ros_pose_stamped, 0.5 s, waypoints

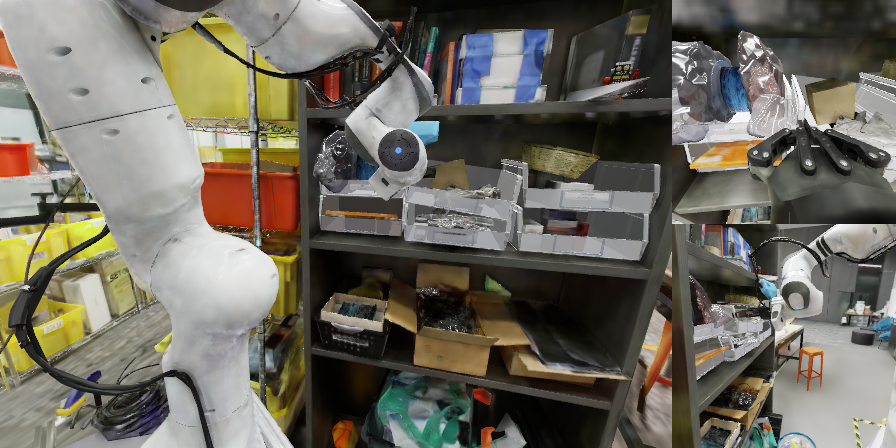R 604 82 206, 85 48 -21, 49 -87 -2, 5. Camera -100 -380 289, 65 71 -27, 74 -67 1
pose: {position: {x: 0.6043, y: 0.0823, z: 0.2058}, orientation: {x: -0.754, y: -0.191, z: -0.607, w: 0.164}}
gripper: {position: 0.0048}

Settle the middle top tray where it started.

pose: {position: {x: 0.6118, y: 0.0811, z: 0.2044}, orientation: {x: -0.756, y: -0.183, z: -0.603, w: 0.178}}
gripper: {position: 0.0004}
